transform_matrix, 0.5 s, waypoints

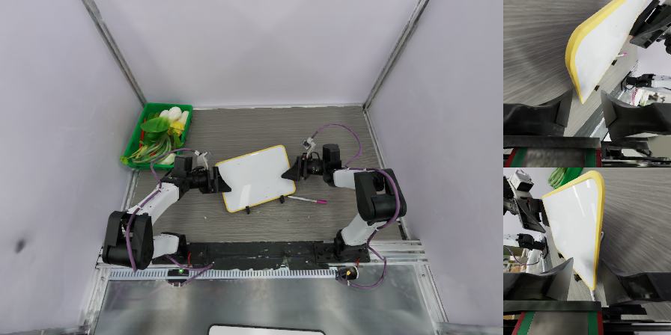R 307 -118 79, 32 89 -32, 60 -45 -66, 56. L 236 143 91, 34 -74 -58, -27 -67 69, 57. Camera -171 11 954, 50 2 -86, 0 -100 -2
right matrix: 0.734 0.601 0.316 0.307 -0.018 -0.448 0.894 -0.118 0.679 -0.662 -0.318 0.079; gripper: 0.056
left matrix: 0.900 -0.269 0.342 0.236 0.082 -0.668 -0.740 0.143 0.427 0.694 -0.579 0.091; gripper: 0.057

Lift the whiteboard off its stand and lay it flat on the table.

right matrix: 0.710 0.588 0.388 0.321 -0.061 -0.497 0.866 -0.118 0.702 -0.638 -0.317 0.079; gripper: 0.000
left matrix: 0.879 -0.258 0.402 0.252 0.123 -0.690 -0.713 0.143 0.462 0.676 -0.575 0.091; gripper: 0.000
